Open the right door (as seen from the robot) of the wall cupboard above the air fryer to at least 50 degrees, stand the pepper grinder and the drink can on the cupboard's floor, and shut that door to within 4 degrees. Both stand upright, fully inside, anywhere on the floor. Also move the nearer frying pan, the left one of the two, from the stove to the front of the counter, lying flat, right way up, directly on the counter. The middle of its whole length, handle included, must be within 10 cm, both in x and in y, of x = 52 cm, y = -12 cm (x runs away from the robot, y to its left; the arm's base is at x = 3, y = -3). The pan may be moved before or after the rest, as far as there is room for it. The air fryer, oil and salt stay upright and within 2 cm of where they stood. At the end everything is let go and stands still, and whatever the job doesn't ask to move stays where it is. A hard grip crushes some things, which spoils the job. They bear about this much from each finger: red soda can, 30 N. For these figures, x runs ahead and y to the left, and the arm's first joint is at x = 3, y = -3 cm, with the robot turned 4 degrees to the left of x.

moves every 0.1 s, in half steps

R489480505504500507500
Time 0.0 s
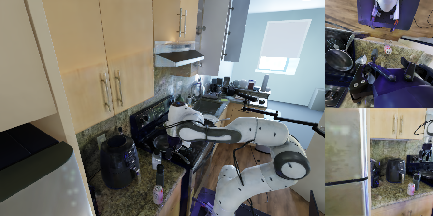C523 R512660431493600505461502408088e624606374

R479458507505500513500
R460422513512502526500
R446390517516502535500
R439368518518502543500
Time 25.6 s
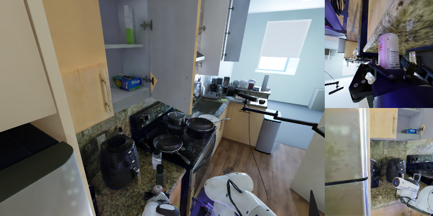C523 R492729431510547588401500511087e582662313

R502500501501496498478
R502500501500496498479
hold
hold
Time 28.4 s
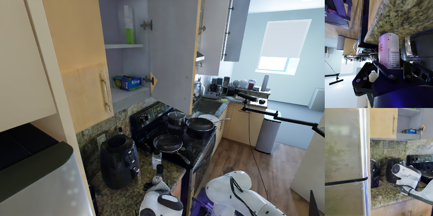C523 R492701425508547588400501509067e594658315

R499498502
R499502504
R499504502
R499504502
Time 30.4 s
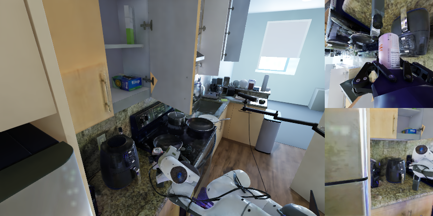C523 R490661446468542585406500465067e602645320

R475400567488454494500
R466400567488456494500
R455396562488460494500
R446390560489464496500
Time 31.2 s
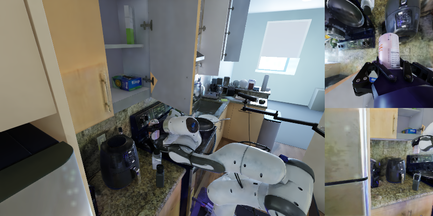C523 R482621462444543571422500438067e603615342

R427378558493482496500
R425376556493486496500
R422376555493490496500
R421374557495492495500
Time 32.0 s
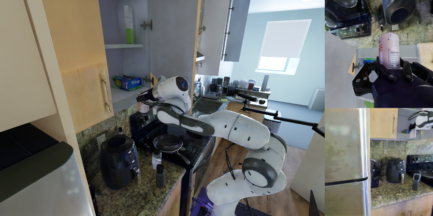C523 R466580472441545567426501433067e590599363

R416374565495498497500
R416378565493498497500
R427400558494498499500
R438422553492498502500
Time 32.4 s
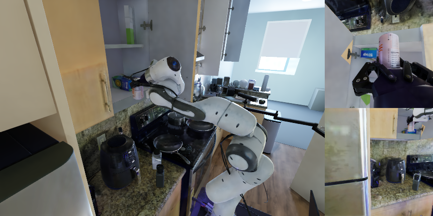C523 R458561477441545567426503433067e581595375

R453458544492498502500
R467486534492498502500
R475502526494500501500
R482510521
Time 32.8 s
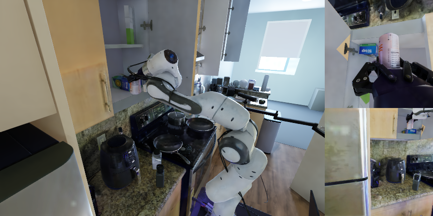C523 R455556480440545566426502432067e577594383

R485514516
R485516516
R488514517
R489510515
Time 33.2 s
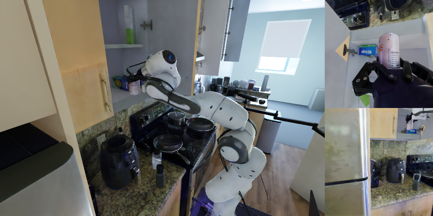C523 R454557481441546566426501433067e576594383

R494504510
R497500503
R500496498
R503498495
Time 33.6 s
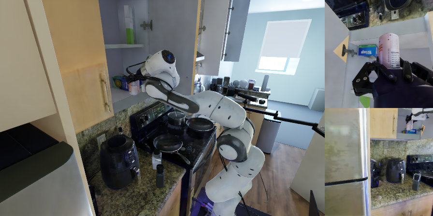C523 R453558483440547565426500433067e575594385

R503498495
R503502497
R503502497
R503502497
R503502497
R503502497
R503502497
R492504510
R479504523
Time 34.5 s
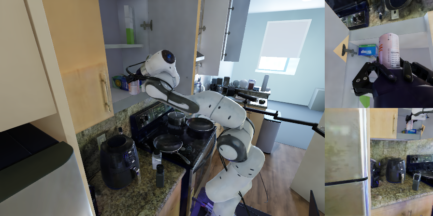C523 R453558483441547566426500433067e575594386

R467506536
R456504549
R450500557
R446496560
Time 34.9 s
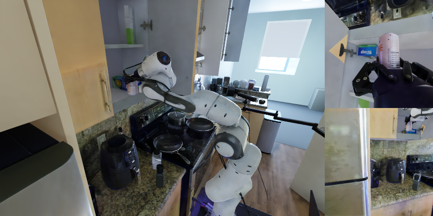C523 R449559487443547567425502434067e572594390

R447494555497494503500
R450494551497494503500
R453494546497496503500
R457494543497496503500
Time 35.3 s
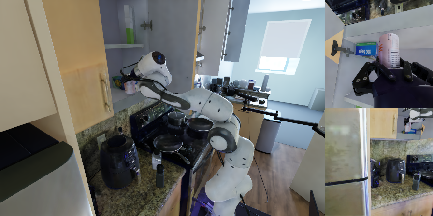C523 R444560494443547567425502434067e568595400

R458496539497496503500
R459498536497494505500
R458502532497494505500
R456504531497494503500
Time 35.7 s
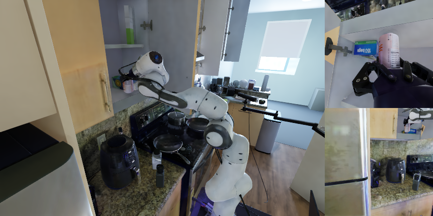C523 R440560499442547567425502434067e565596407

R455506529497496503500
R453508529497496503500
R455510529495494503500
R459512526497494503500
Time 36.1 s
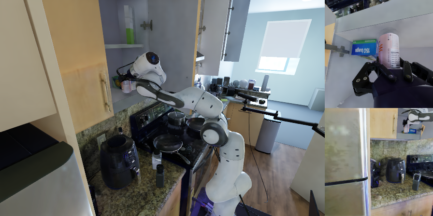C523 R436561503443547567425502434067e562598413

R464510521497494503500
R472512513497496503500
R477516505497496503500
R482514500
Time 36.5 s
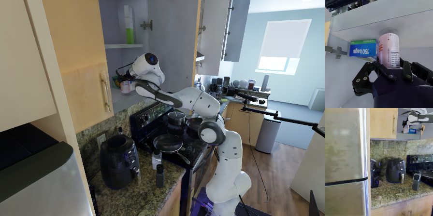C523 R435562506442547566425501434067e560599416

R483516498
R483522498
R483522498
R485518497
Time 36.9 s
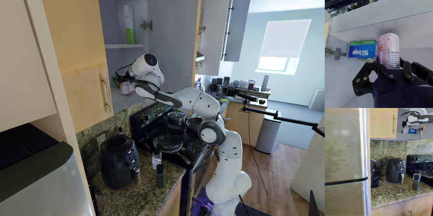C523 R434564506442548566425501434067e560599416

R487514499
R489510498
R491508498
R492508500
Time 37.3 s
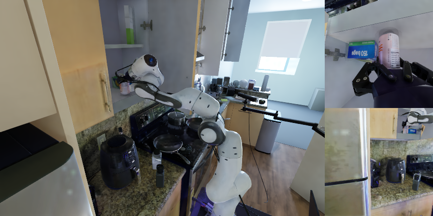C523 R433565506442547566425501433067e560599416

R494508499
R495506497
R499502496
R501502494
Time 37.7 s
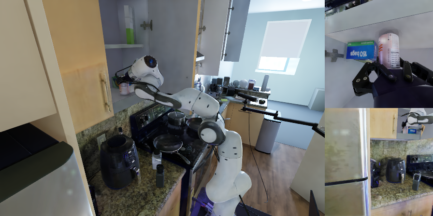C523 R432565506441547566426500433067e560599416

R501502496
R503502495
R503502497
R503502497
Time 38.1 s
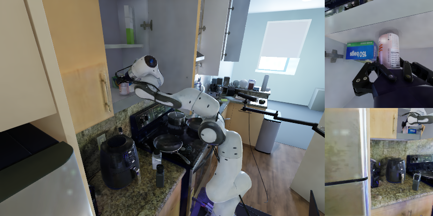C523 R432565506440547565426499433067e560599416

hold
hold
hold
hold
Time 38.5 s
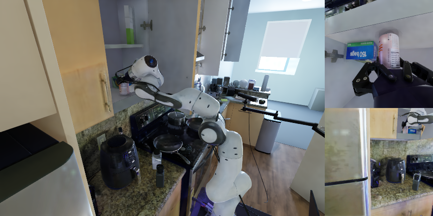C523 R432565505440547565426499433067e561599415

hold
hold
R500502502500500498516
R500502502500500498516
R500500502500500498515
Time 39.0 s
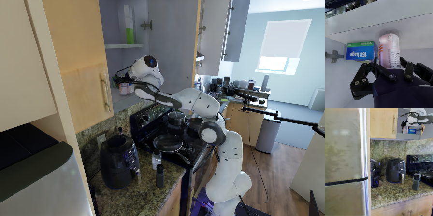C523 R432566505441547565426500433081e561599415

hold
R500494502
R500494502
R500494500
R500494500
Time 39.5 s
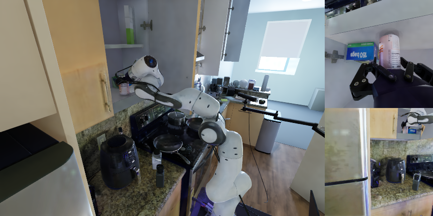C523 R433566505441548565426500433082e561599415

R498494500
R498496500
R496498501
R506498488
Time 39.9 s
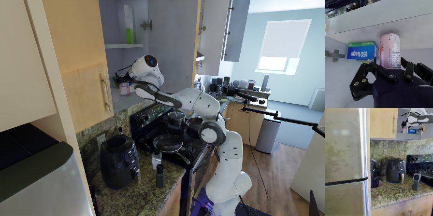C523 R433565505441548565426500433082e561599415

R517498476
R527498465
R540498458
R547500456
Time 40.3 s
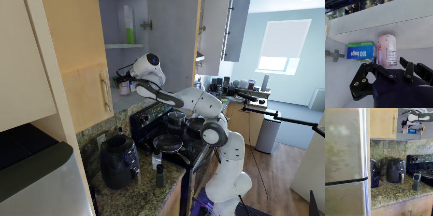C523 R435564501439548563428498431082e563598411

R552504457504504499500
R553508461506506499500
R555510465506506501500
R556516468506508501500
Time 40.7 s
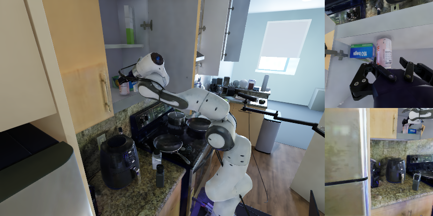C523 R439563495439548563428499431082e567595403

R558520468506508501500
R559524470504508501500
R558526468504508501500
R566538466507512503500
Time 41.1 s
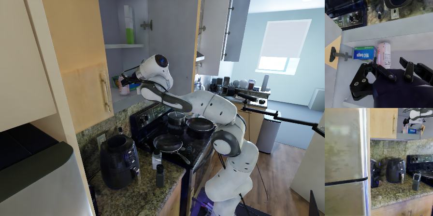C523 R445564489440548564427499432082e572594391

R571550463509514504500
R577566460510516506500
R585576458510518506500
R578572463508516506500
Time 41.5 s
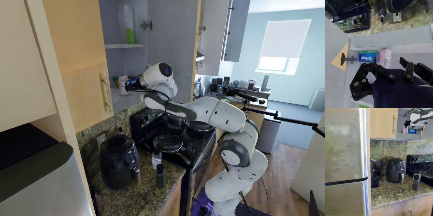C523 R453571484443545569424502435082e577595378

R580574463508518508500
R577576462507518511500
R579580459507518511500e549538392
R564564467507514511500e542534414
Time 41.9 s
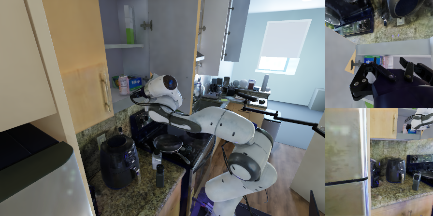C523 R461581479447542573420503440082e582598365

R566564464507514511506
R568566464509516510506
R571574463509518510506
R561560469508514508500
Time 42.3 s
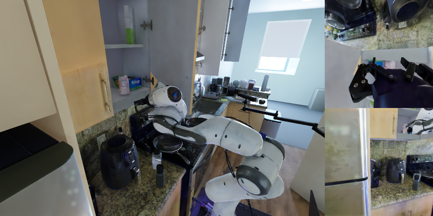C523 R468590475450539577417501445088e586603355

R560562466510516508500
R558566460510516508500
R560576457510518508500
R552560465510514506500
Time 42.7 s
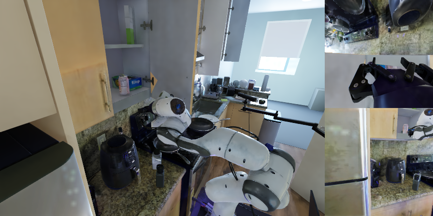C523 R474599470454538580414501450088e589609346

R552564465512516506500
R553566465512518507500
R553576463512520507500
R547558471512516506500
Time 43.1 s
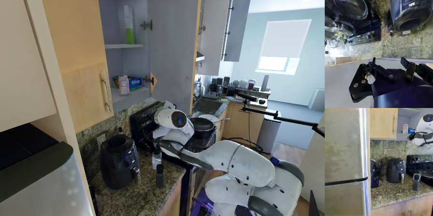C523 R479609465458536583411501455088e591616337

R549560472512518506500
R549562472512518507500
R550572468512520507500
R543556474512518507500
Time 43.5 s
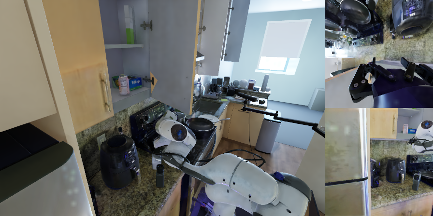C523 R483619461463535586408501460088e592624330

R543558472512518506500
R542562470510518506500
R544574467508520506500
R539560473508516506500
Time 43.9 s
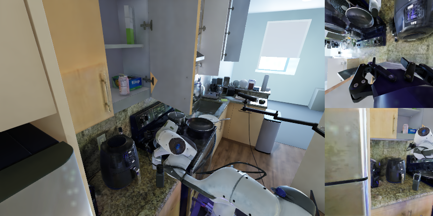C523 R486629456469533589406502466088e592633324

R538562469508518506500
R537566465508518506500
R536578461506518507500
R532558468508514506500
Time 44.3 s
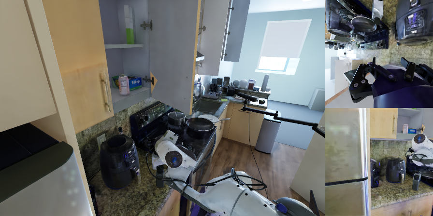C523 R488640452475533591404502473088e594641320

R532560470508514506500
R532562470508516506500
R531574466506518507500
R529556473508514506500
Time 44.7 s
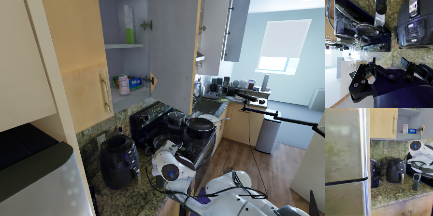C523 R490652447482533593402503480088e596647318

R529556475508514506500
R530560479508514506500e531548491
R530574477508514506500e532544495
R523556482508510506500
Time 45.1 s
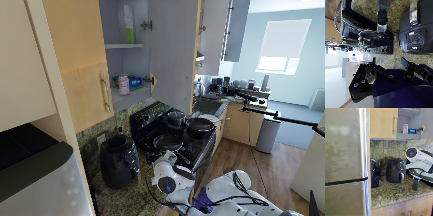C523 R492662443488533594401503486088e599652317

R522558487508508506500
R522564491508508506500
R522576491508510506500
R519560494506508507500
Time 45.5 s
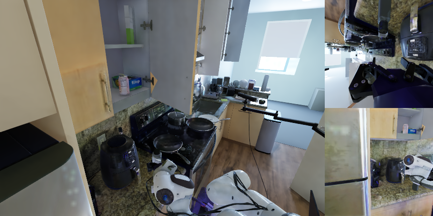C523 R494673440492531595401503490088e601654317

R516564498506506507500e508512498
R515568503504504507500e502506500
R513580505503504505500
R511574504
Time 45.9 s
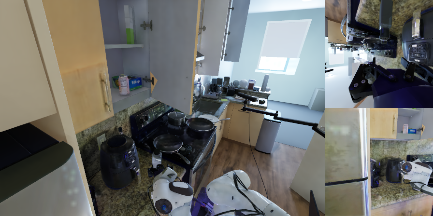C523 R495682439495528596400502494088e600657316

R505572505
R502564508
R501562512495498505500
R499556515495498505500
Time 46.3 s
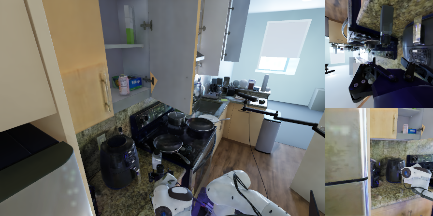C523 R496689439495527596400503494088e600658316

R499550515495498505500
R499544513495498505500
R498540511495498505500
R498538509495498505500
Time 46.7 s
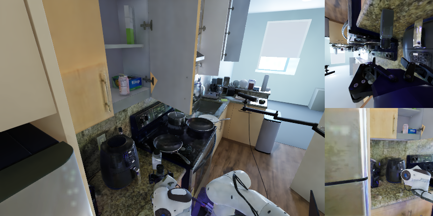C523 R496694440496527596400503495088e598658315

R498536509495498505500
R498536509495498505500
R498530509495498505500
R497526507495496505500
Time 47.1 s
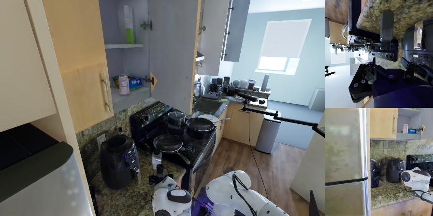C523 R496697441496527596400503495088e597658315

R497520505495496505500
R497518505495496505500
R499518504495498505500
R499518504495498505500
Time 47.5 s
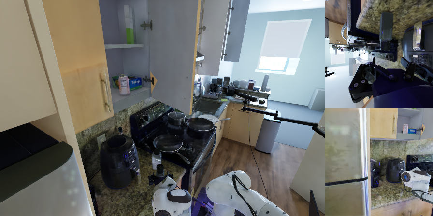C523 R496697441495527596400502495088e596658315

R501516506495498505500
R503512505
R503506503
hold
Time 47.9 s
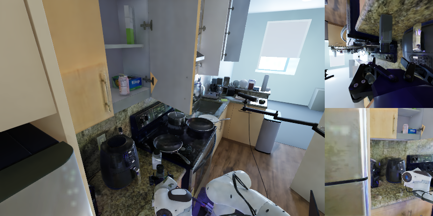C523 R496700441494529595400500494088e596656315

hold
R500496498
R500496498
R500496498
R500496498
R500496498
R500496498
R500496498
R500496498
R499502513
R498510525
R498516537
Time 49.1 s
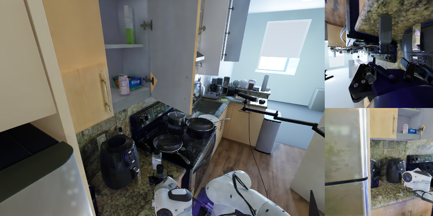C523 R495700442493530595400500493088e595656315

R499524549
R500526553
R500528553
R499528549
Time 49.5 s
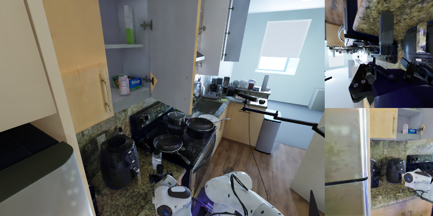C523 R495703449493529596400500493088e587657314

R499530548
R500530545
R500530545
R500530543
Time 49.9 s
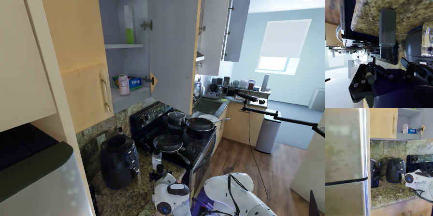C523 R495706455493528596400500493088e579658314

R500530543
R499530541
R499530541
R497530540
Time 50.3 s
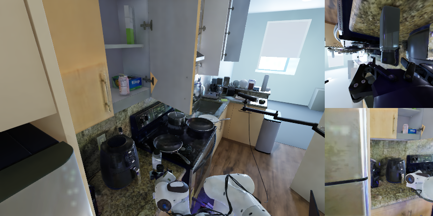C523 R495708460493528596400500493088e572659315

R495530540
R495524530
R494518520
R494512510
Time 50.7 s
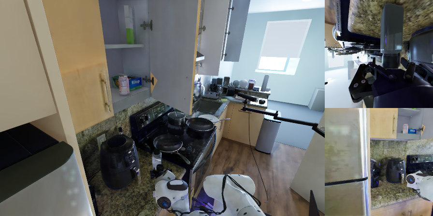C523 R495711464494529596400500493088e565659316

R493508504
R494508501
R497506503
R499504504500502500460
